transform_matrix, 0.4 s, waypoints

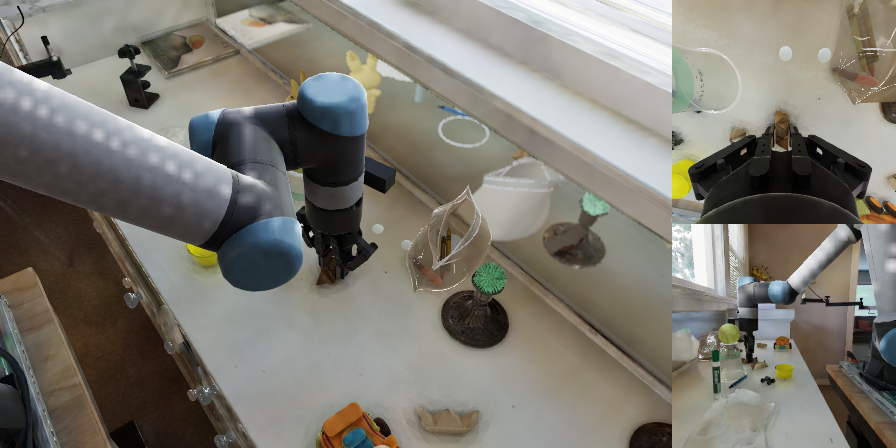R 512 -81 25, 0 0 -100, 31 -95 0, 19. Camera 235 -464 629, 40 55 -74, 81 -59 0
matrix: 0.951 0.309 0.001 0.512 0.309 -0.951 0.005 -0.081 0.002 -0.005 -1.000 0.025; gripper: 0.019

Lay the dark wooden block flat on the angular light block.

matrix: 0.951 0.309 0.001 0.512 0.309 -0.951 0.005 -0.081 0.002 -0.004 -1.000 0.047; gripper: 0.000
